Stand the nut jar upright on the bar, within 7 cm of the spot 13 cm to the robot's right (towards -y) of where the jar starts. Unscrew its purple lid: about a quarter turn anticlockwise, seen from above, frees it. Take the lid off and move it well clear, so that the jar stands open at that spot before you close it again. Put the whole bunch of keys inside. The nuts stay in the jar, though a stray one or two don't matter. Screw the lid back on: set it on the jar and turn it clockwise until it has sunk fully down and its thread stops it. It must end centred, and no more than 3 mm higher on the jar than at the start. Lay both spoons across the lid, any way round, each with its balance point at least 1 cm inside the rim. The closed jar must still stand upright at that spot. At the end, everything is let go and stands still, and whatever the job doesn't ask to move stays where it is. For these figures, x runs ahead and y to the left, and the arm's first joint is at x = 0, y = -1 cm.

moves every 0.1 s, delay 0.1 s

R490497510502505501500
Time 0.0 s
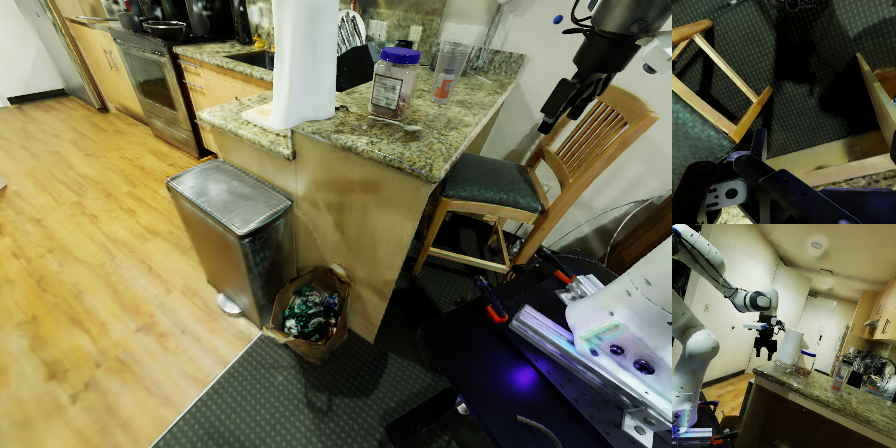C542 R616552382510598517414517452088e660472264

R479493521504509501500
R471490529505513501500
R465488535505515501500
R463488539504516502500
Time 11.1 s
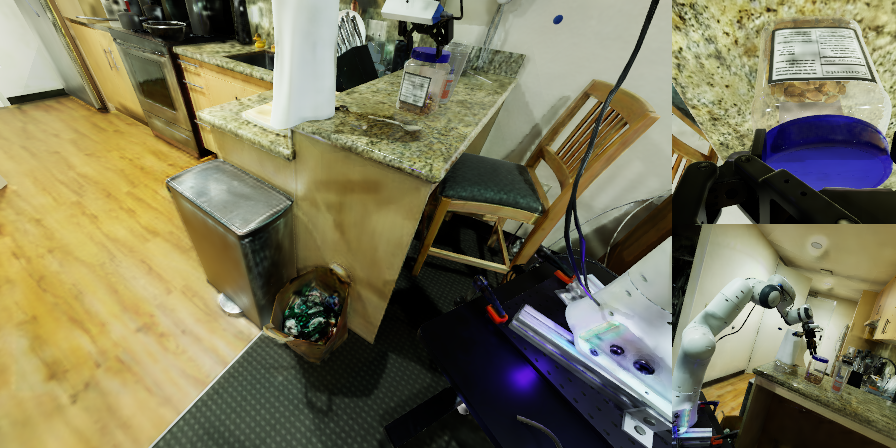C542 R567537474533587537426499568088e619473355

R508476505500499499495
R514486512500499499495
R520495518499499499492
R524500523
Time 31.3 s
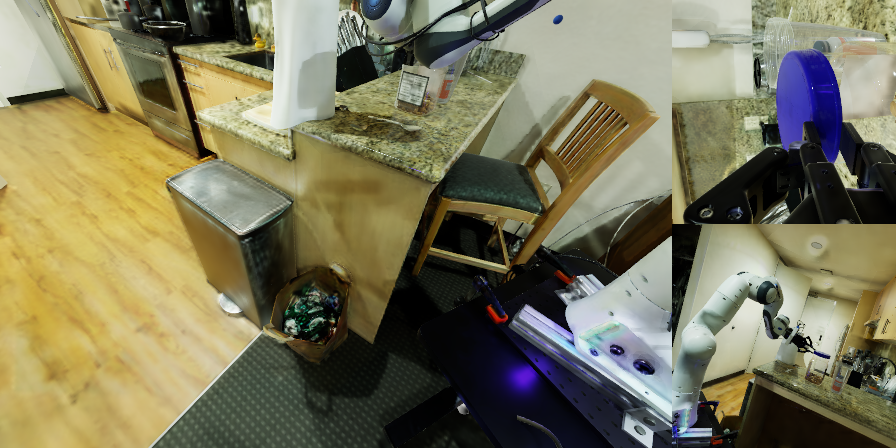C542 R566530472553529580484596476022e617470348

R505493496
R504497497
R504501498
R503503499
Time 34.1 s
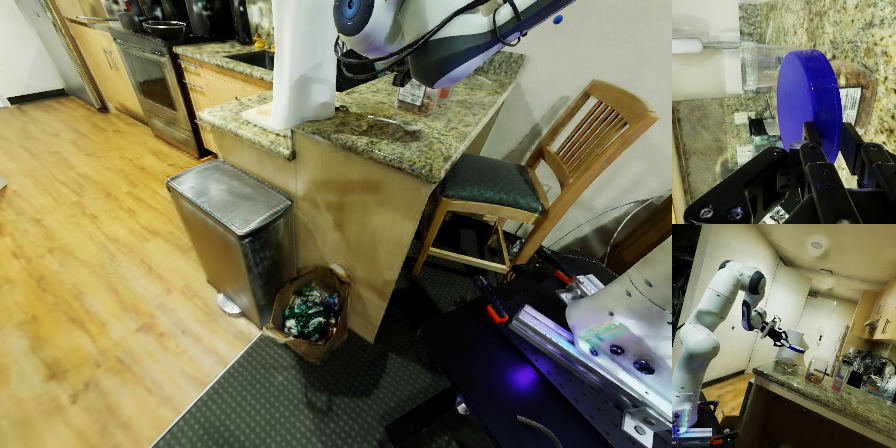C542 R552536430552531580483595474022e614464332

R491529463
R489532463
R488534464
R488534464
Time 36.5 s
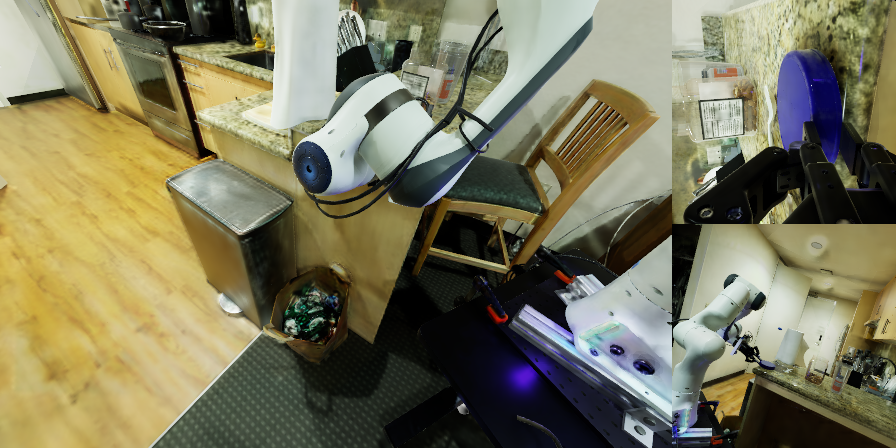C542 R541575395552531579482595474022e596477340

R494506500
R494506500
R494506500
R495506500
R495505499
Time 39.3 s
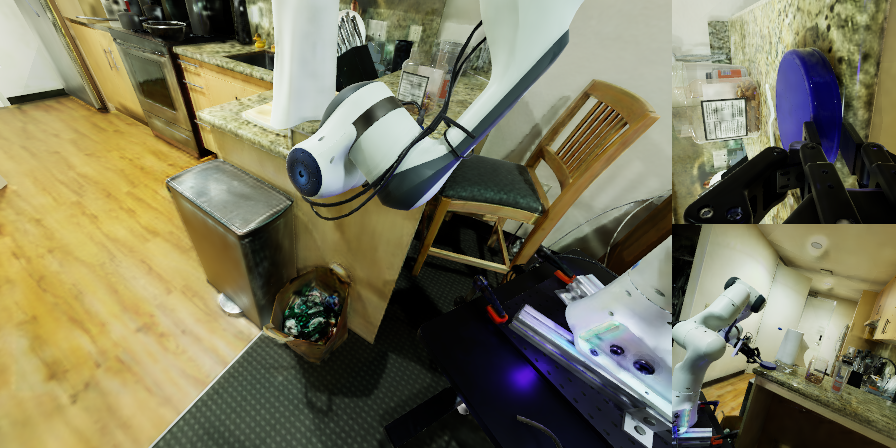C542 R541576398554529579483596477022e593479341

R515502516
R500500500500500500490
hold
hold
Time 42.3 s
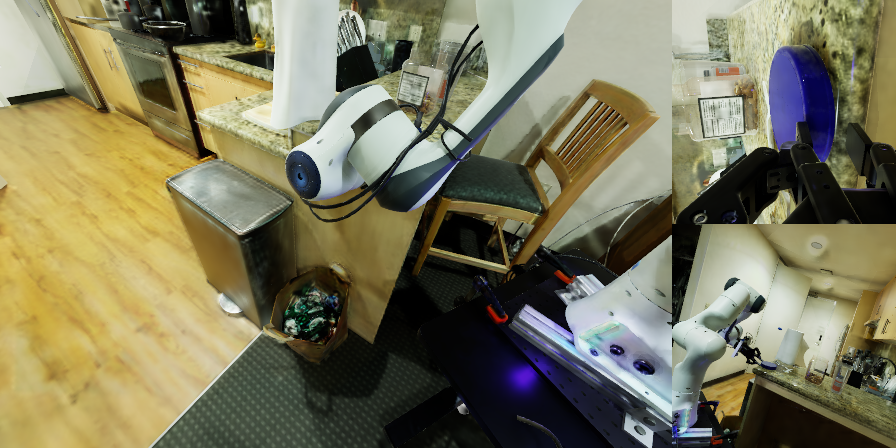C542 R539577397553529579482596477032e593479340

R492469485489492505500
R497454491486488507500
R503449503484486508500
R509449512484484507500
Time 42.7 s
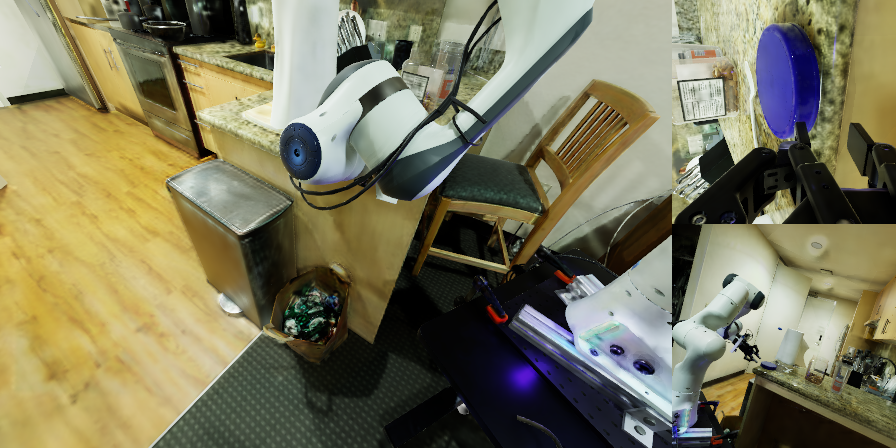C542 R532574394544543579476590465034e597475337

R512459521484483507500
R512470525485483506500
R510480528485483506500
R507487530485483505500
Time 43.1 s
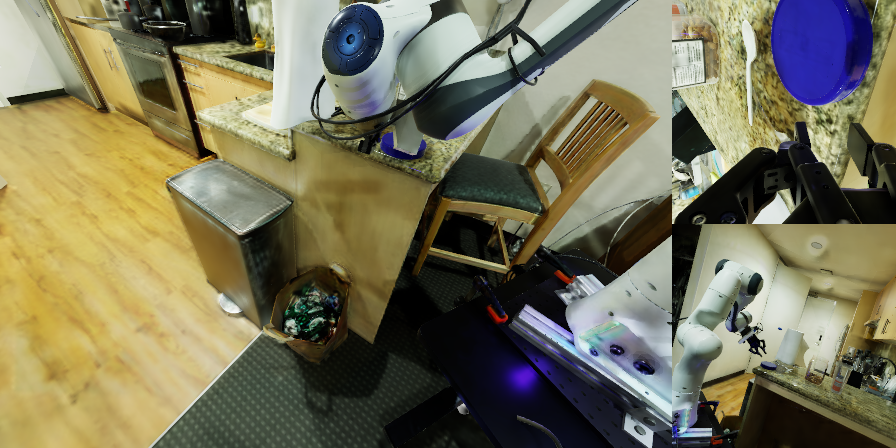C542 R529565402525561575472579445034e612464329

R504491533485483505500
R502494535485483506500
R500496536484483506500
R499498536484483506500
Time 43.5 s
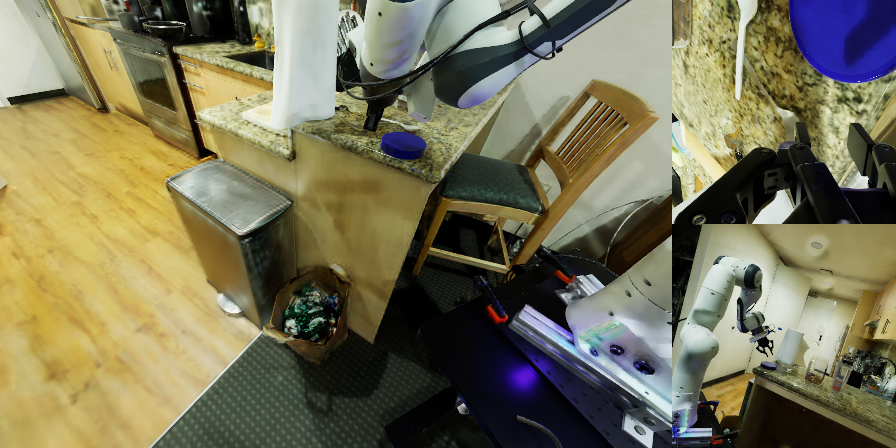C542 R527564413505575566475565428034e619461327

R496498536484483506500
R492499537484483506500
R488501538484483507500
R484504539483482507500
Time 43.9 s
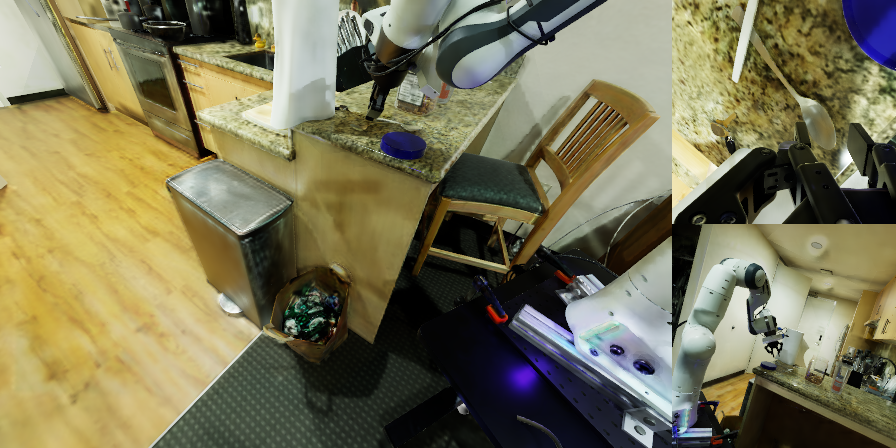C542 R526563427485586550482547414034e622462334

R483505540483481507500
R480506539482481508500
R477505538482481509500
R476505537481480510500
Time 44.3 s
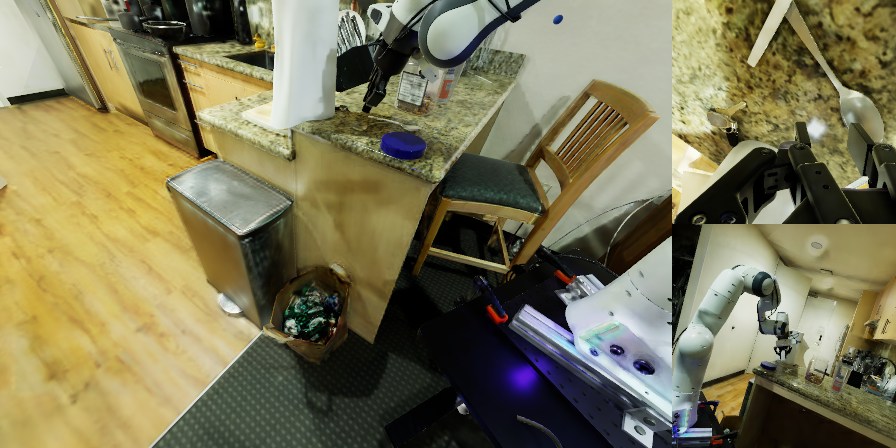C542 R524564441470590532492531405034e624467346

R476504536480480509500
R475502536479479510500
R473500536479480511500
R472499536480480512500
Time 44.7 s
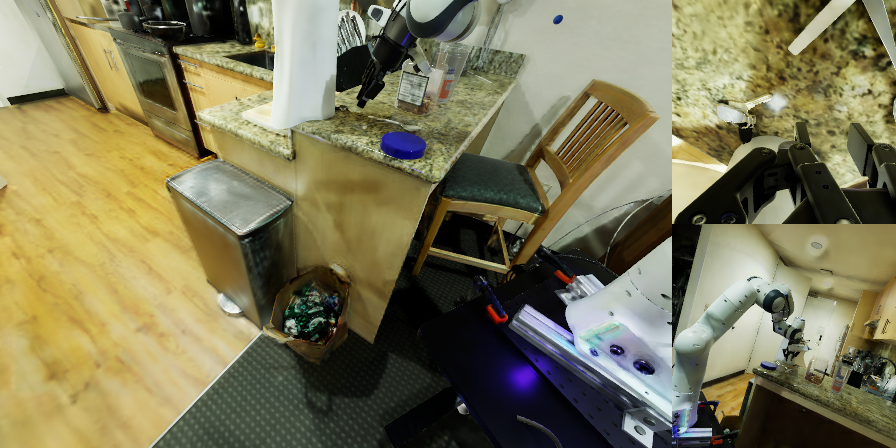C542 R521566454459591511505515401034e627478363

R476497524485485509500
R476496521488487508500
R476494516491489506500
R475492513492490505500
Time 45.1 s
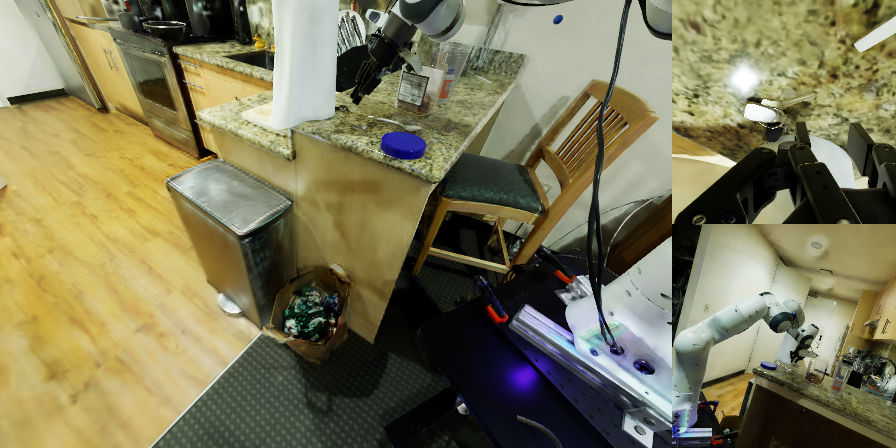C542 R518568463453588498513505401034e626491375

R479490507494492504500
R482491506496493503500
R486492505497494501500
R488492505498495500500
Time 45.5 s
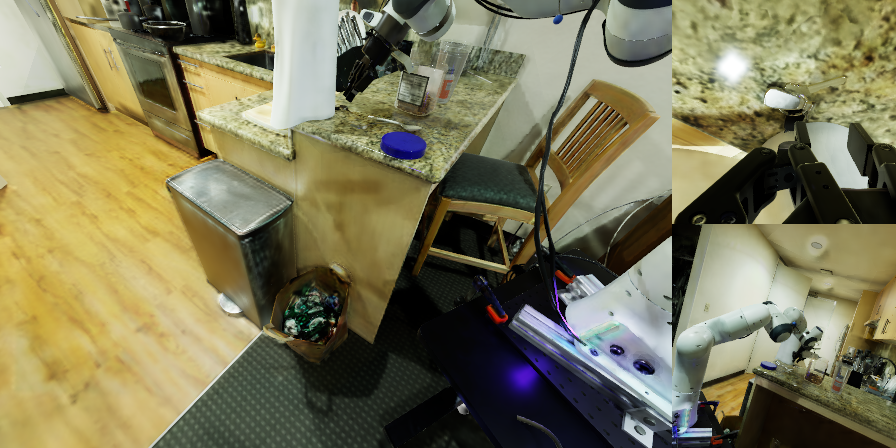C542 R513568467449586492516501401034e622500379

R490493505499495500500
R493494503499495500500
R495494502500495499500
R496495503500496499500
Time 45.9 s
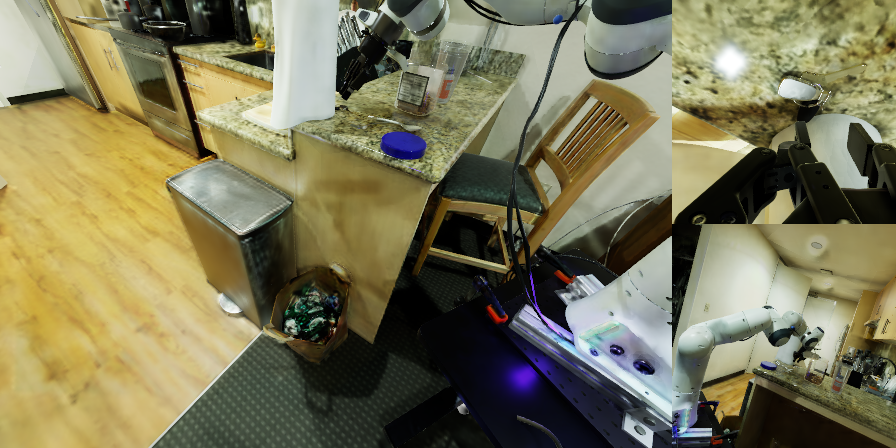C542 R510568470448585491517500401034e617506381

R497494502500496499500
R497494501500496498500
R498494500500495498500
R499494498500495498500
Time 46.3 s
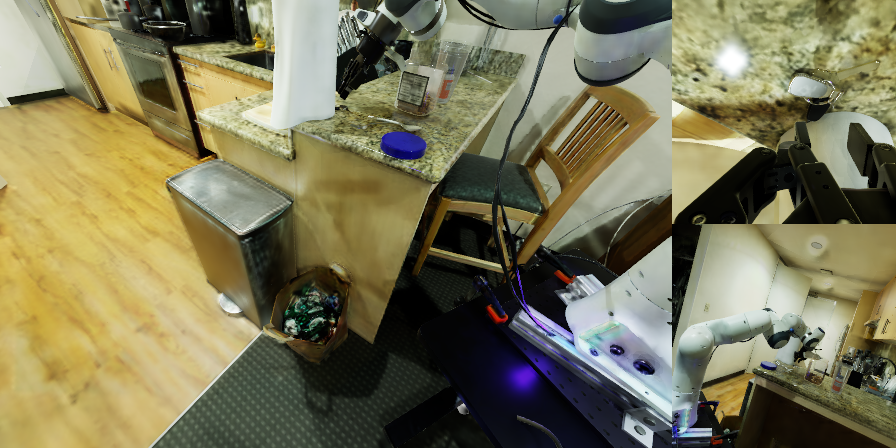C542 R509568472448585491517500401034e615509381

R500494497500495499500
R501495496500496499500
R503495496500496498500
R503494495500496498500
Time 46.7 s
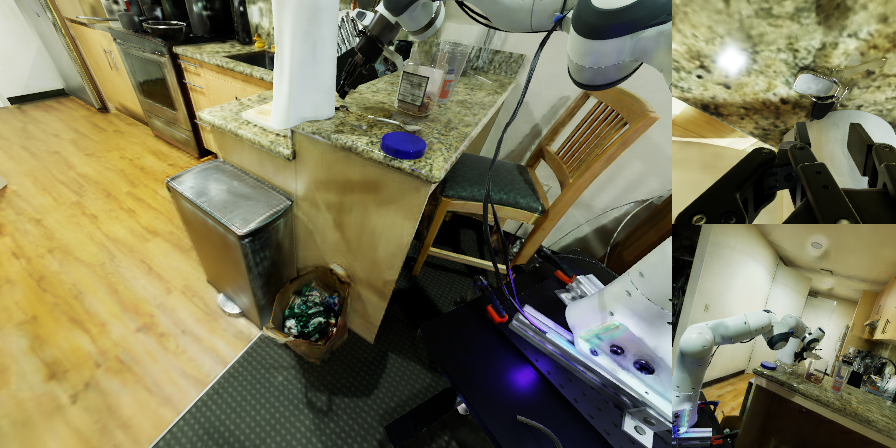C542 R509568472448585491517500401034e614510381

R502494496500496498500
R501496497
R500498498
hold
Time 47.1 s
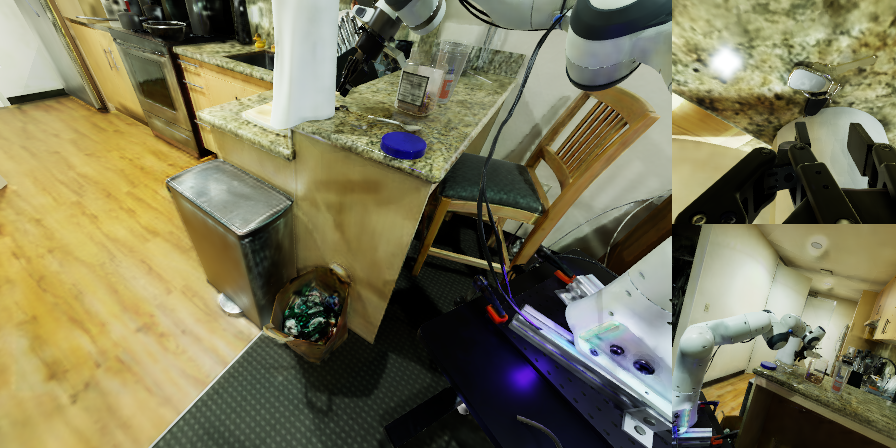C542 R509566471450586489521500402034e613510381

R500502500
R500502500
hold
hold
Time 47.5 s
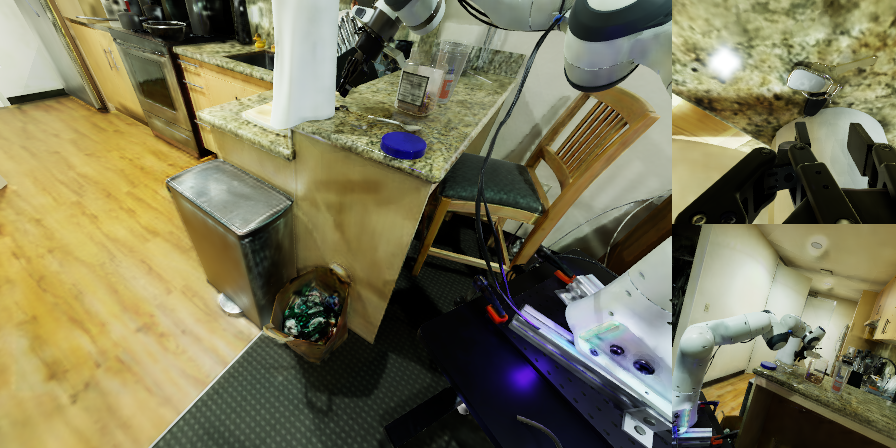C542 R509567471450586489521499402034e612511381

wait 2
R498507500
R496514499
R496516499
R495518500
R495516501
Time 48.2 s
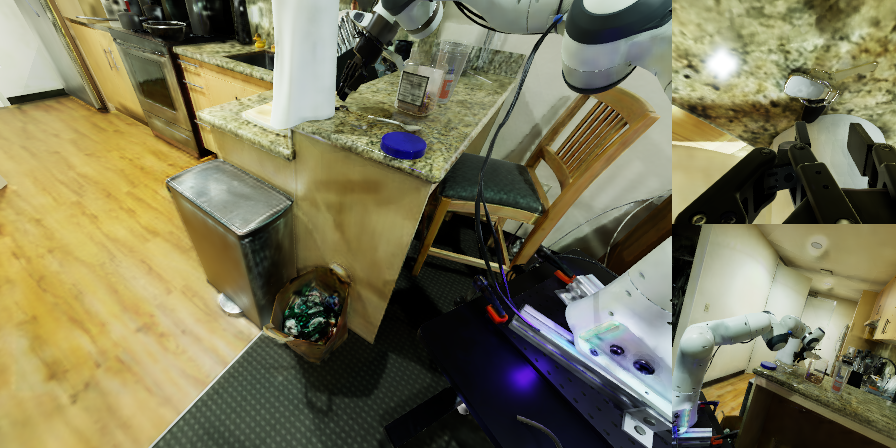C542 R508571470451586487521498402034e612512381

R495513502
R495511502
R495510502
R496508502
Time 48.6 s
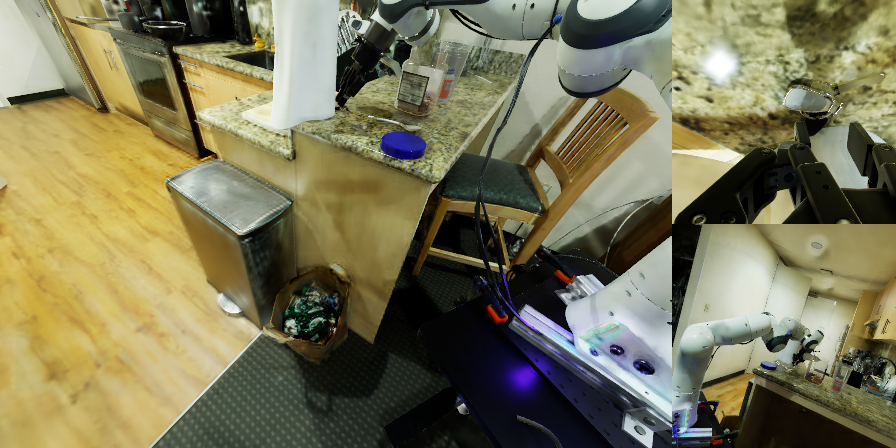C542 R508574470451586487521498402034e611514382

R496509502
R496509502
R496508502
R497506502
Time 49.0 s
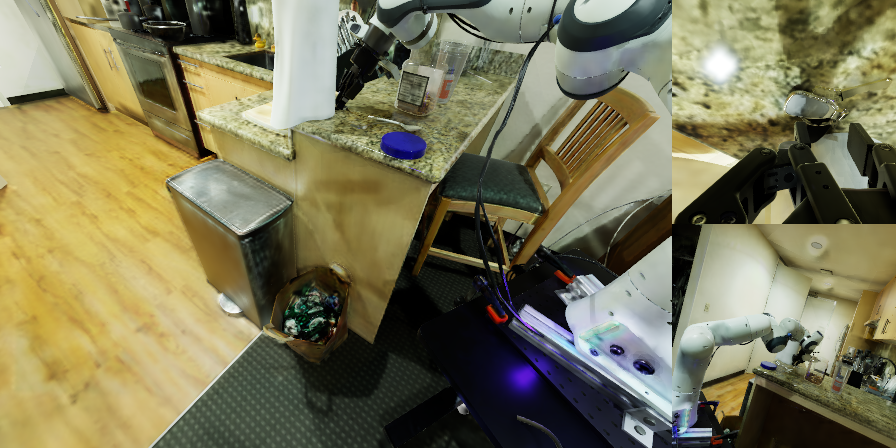C542 R507576470451586487521498402034e611515382

R497504502
R498502502
R498502502
R498502502
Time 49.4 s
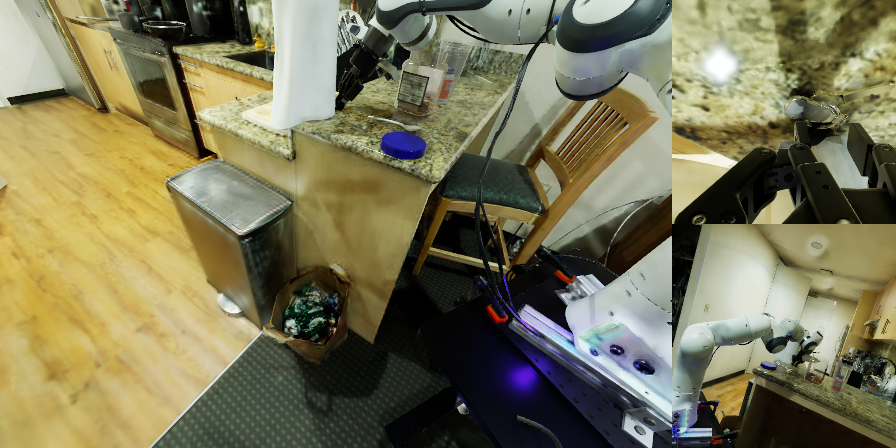C542 R507576470450586488521498402034e611515382

R498503501
R499502500
hold
hold
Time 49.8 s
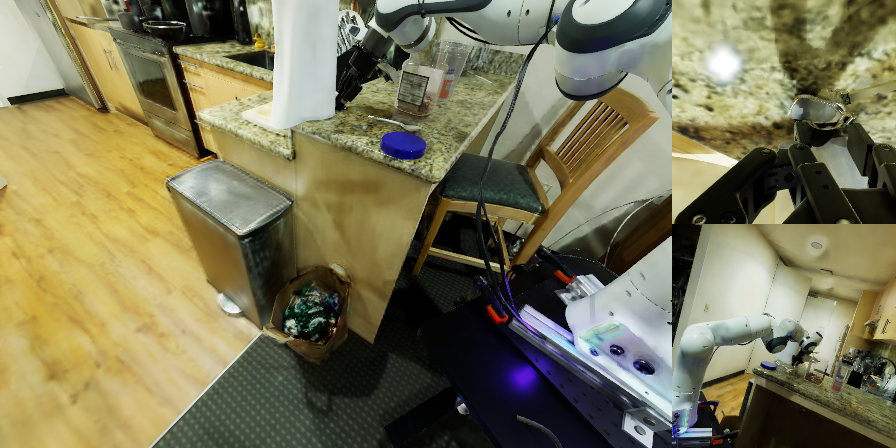C542 R506577471450586489521500402034e611515382

hold
hold
hold
hold
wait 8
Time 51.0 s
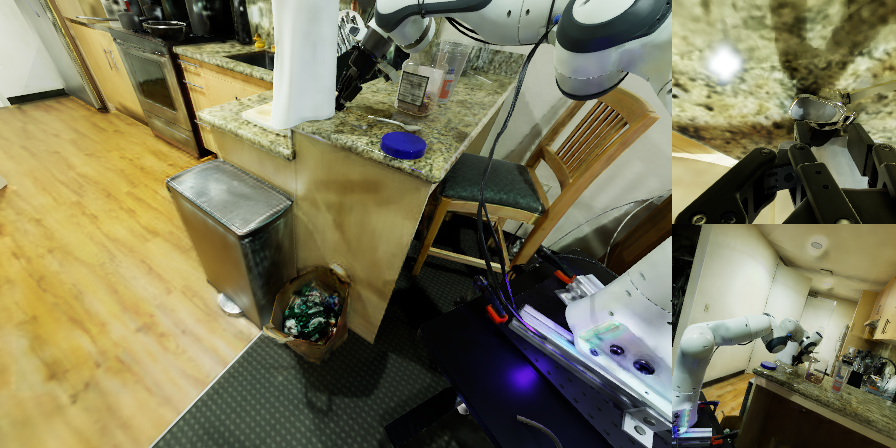C542 R506577471450586489521500402034e611515382

hold
hold
hold
hold
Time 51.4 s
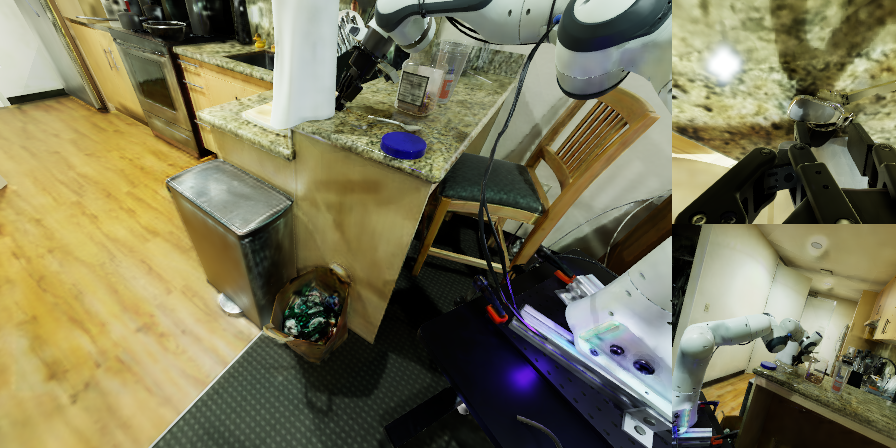C542 R506577471450586489521499402034e611514382

R500500500500500501466
R500500500500500501466
R500500500500500501469
R499500499500500500477
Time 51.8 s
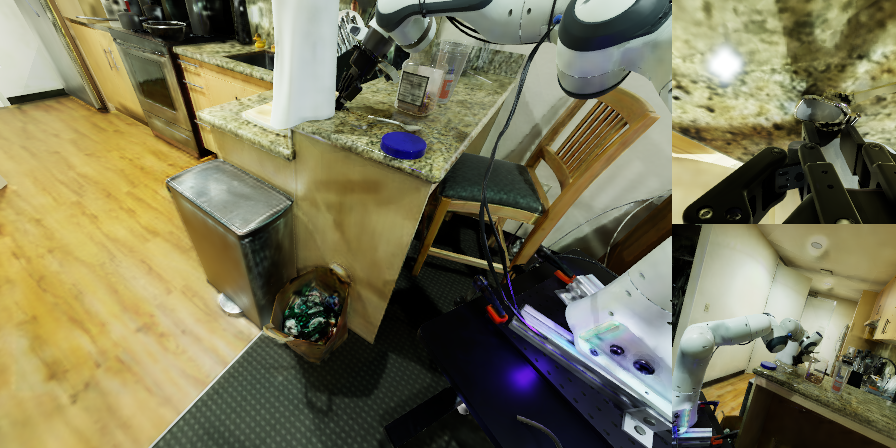C542 R507577471450586489520500402023e612514382

R499500499500500501477
R499500499499500501477
hold
hold
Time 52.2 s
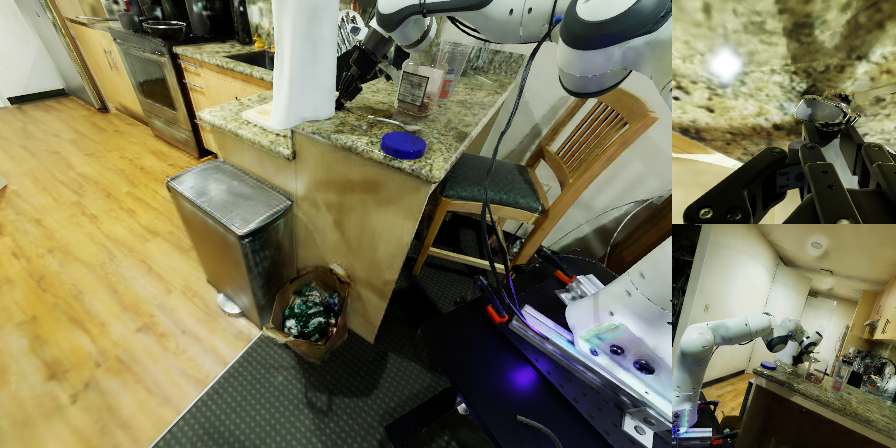C542 R507577471450586490520500402023e612514382

hold
hold
hold
hold
hold
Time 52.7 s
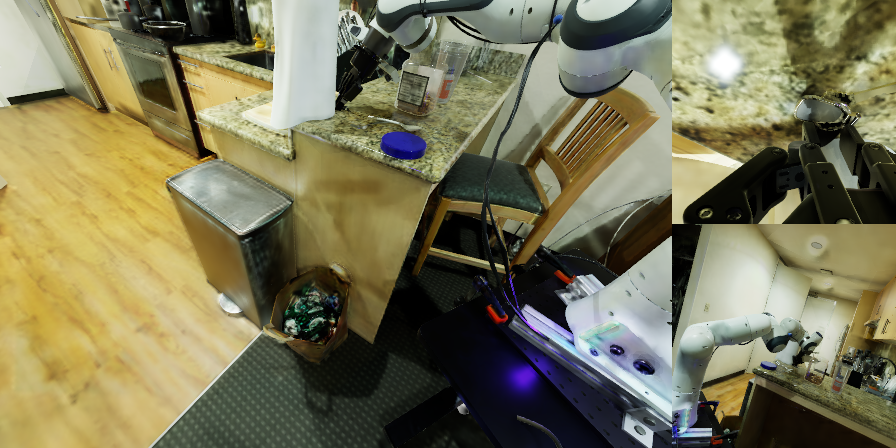C542 R507577471450586489520500402023e612514382

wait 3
R502500504500504499490
R506499509500507498490
R507498513501512497490
R507498516501515496490
R506496516502518494490
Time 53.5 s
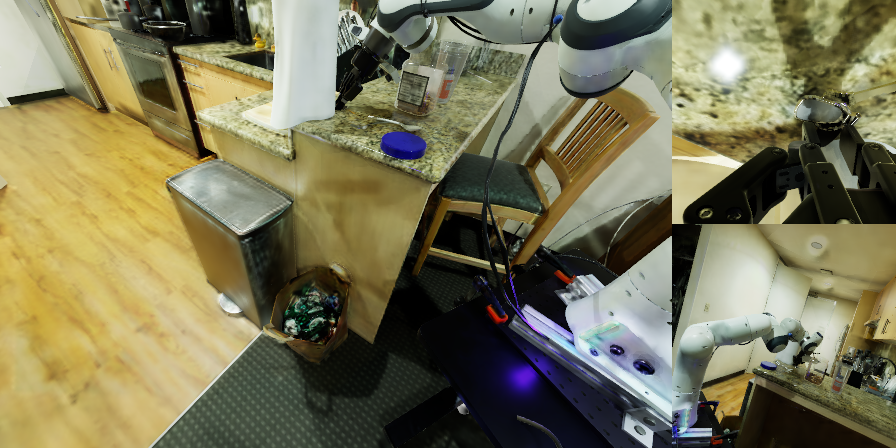C542 R507577472449585490516498401023e612514382

R507494514502518493490
R508485510503519491490
R509477507503519490490
R510470504503519489490
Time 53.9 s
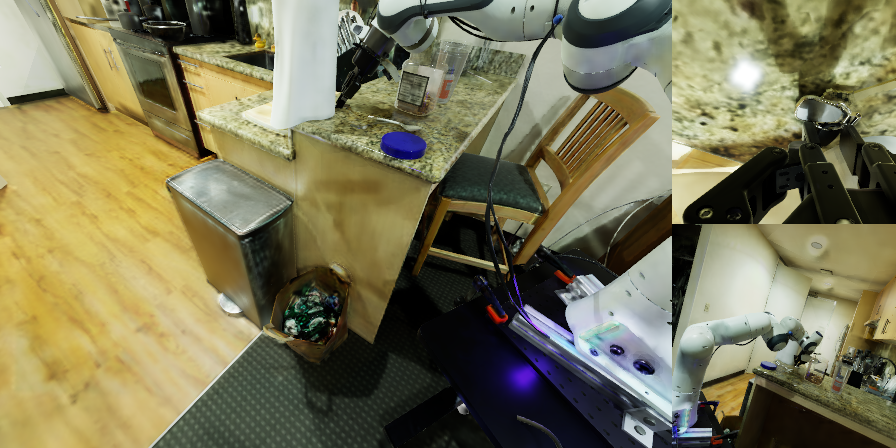C542 R508576475450587496501496400023e612511381

R512467503504519489490
R511475502504514491490
R510484502504509493490
R508493503503506494490
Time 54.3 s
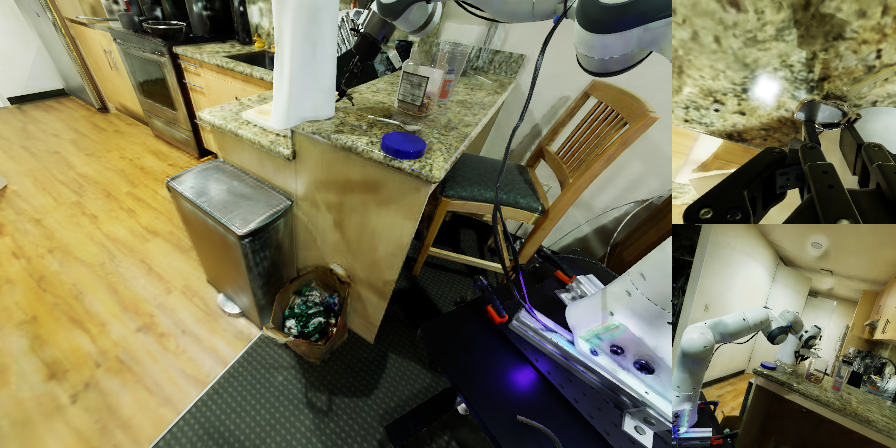C542 R509568475455589502487496401023e612505379

R507498505503505495490
R506499505503504495490
R504497504503504496490
R502495503503503497490
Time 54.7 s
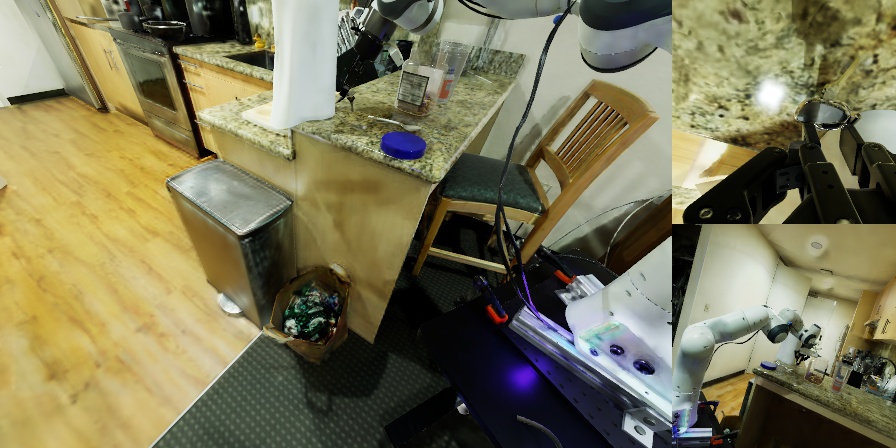C542 R511568475458590504485497401023e612504378

R500495501502502498490
R500496501
hold
hold
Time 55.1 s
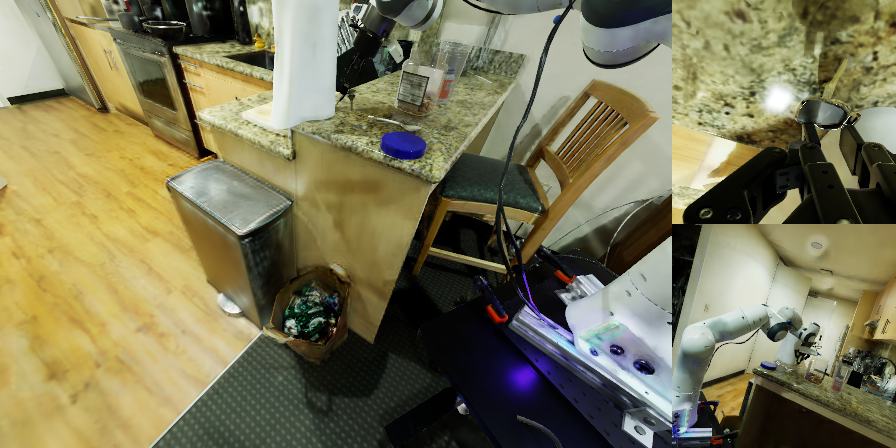C542 R511566475460591507482499402023e611503377

R501502501
R500502500
hold
hold
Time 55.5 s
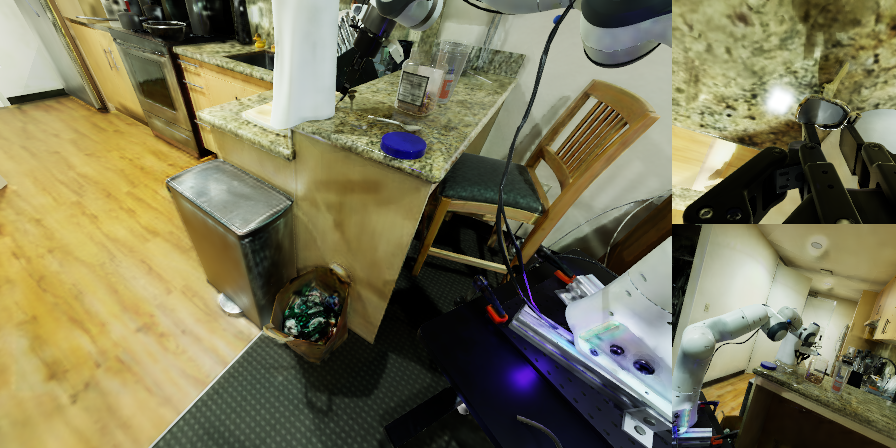C542 R511567476460592507482499402023e611502377

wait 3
R509482502
R519465503
R529448504
R535438501
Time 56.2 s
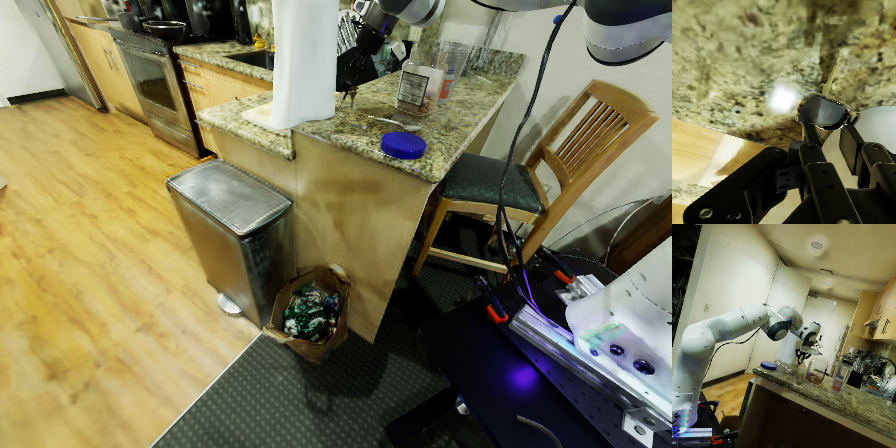C542 R515561478460591509480501402023e613500376

R536436497
R535437495498497500490
R533439494498497500490
R532441495497496501490
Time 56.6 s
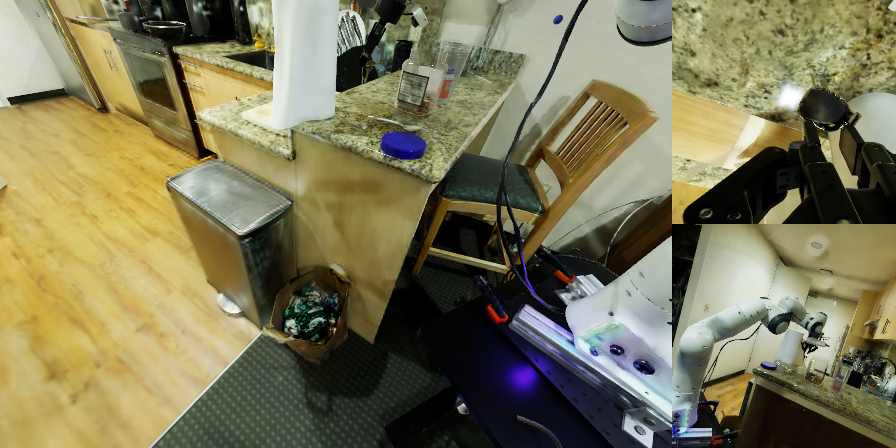C542 R526542479461592510479502402023e618493373

R532442496497497501490
R532443498497497501490
R535447500498498500490
R537452502498500498490
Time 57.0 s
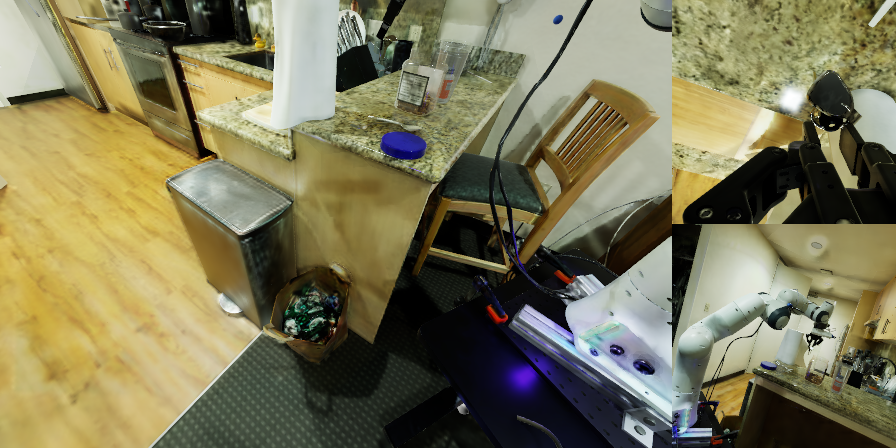C542 R537526479463592510478502402023e621488371

R540461503499502496490
R542470505500503494490
R536479504500503494490
R539486505500505492490
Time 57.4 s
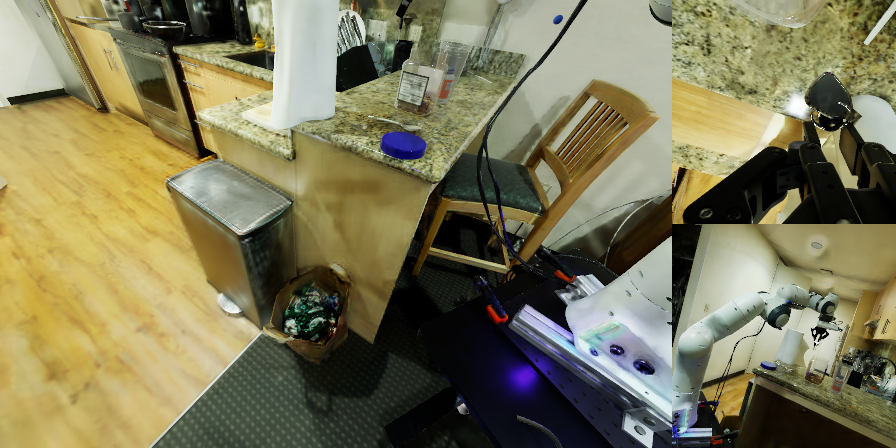C542 R547516481466593512475503403023e622487371

R543490505501507491490
R542492505501508490490
R541494503500508490490
R537496500500507490490
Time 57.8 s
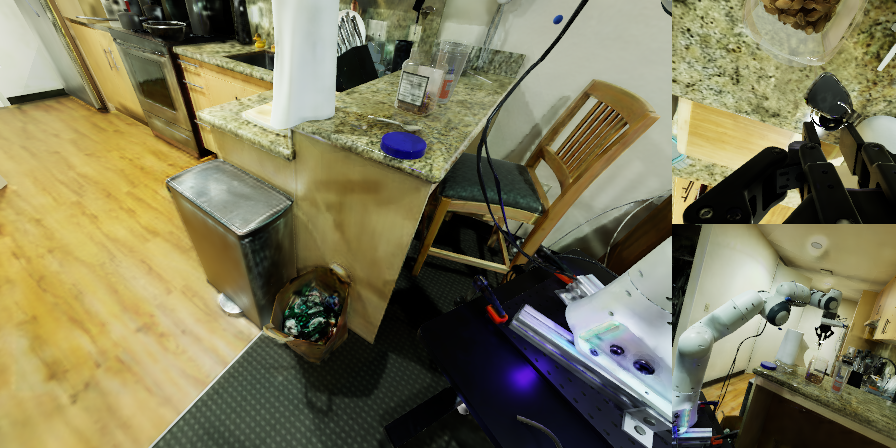C542 R560512484476596516468508406023e623486370

R531498498500506491490
R527500497499505493490
R523501496499505494490
R517501495499503495490
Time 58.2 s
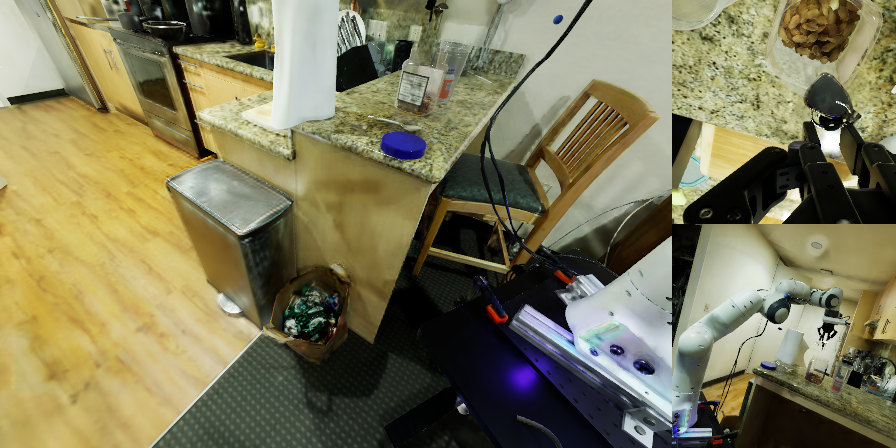C542 R567512485483597519464511408023e624484369

R514503495499503495490
R512505495499503495490
R511507495499503495490
R511507496499504495490
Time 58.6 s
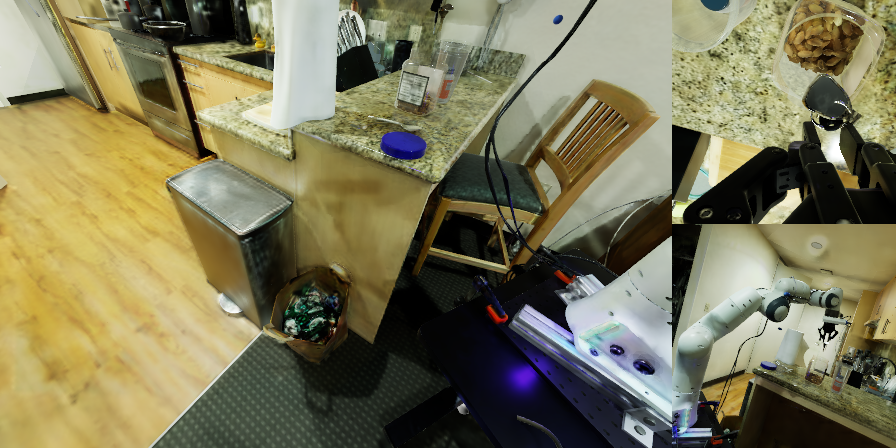C542 R570512485487597519461513409023e625483368

R510507497500504495490
R508505497500503496490
R505503497500502497490
R502501498
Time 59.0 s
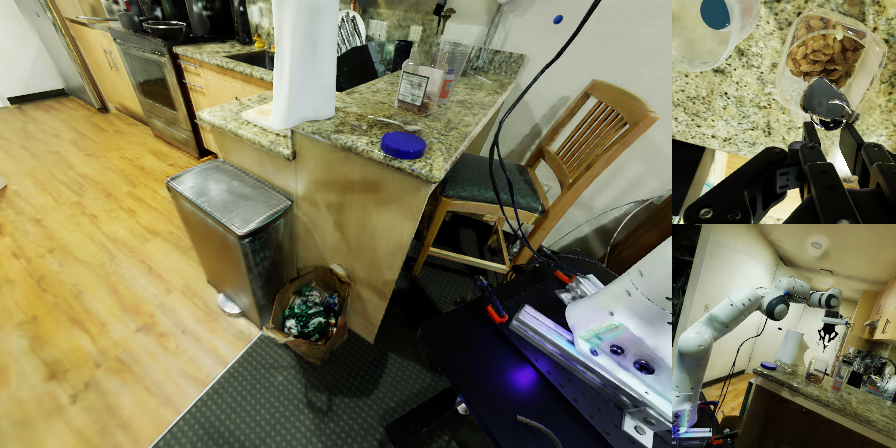C542 R573514484491598519459514410023e625482367

R501500498
hold
hold
hold
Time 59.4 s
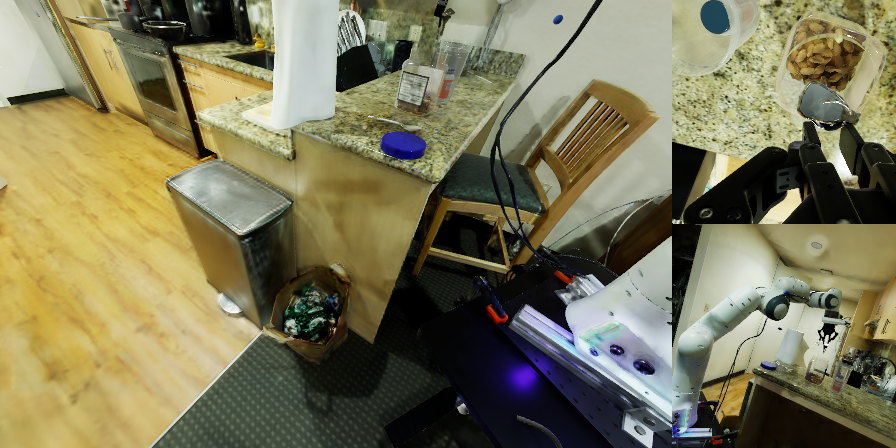C542 R573515484492598519458514410023e625482366

hold
hold
hold
hold
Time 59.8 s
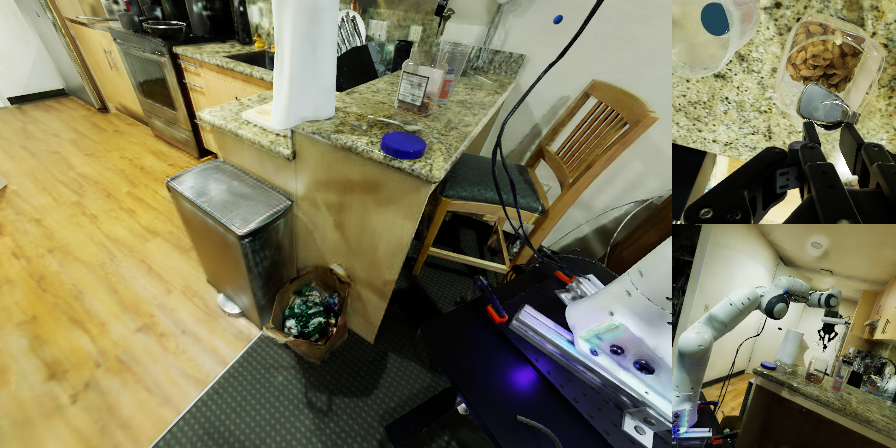C542 R574514484493598519458514410023e625481366

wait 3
R499514501498500499490
R498527501496499498490
R497539502494499498490
R496546503493500498490
